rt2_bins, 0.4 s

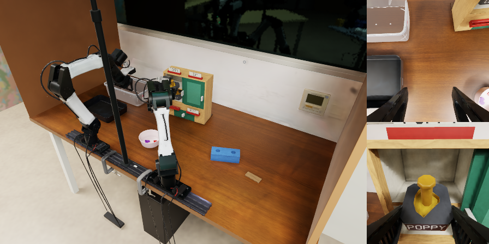R 461 71 209, 99 12 -4, 12 -99 0, 60. L 290 248 232, 50 1 -87, 0 -100 -1, 56. Camera -598 -742 901, 67 47 -57, 57 -82 -1

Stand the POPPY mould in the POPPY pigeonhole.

0 133 128 131 128 134 128 201 128 128 128 128 128 128 99
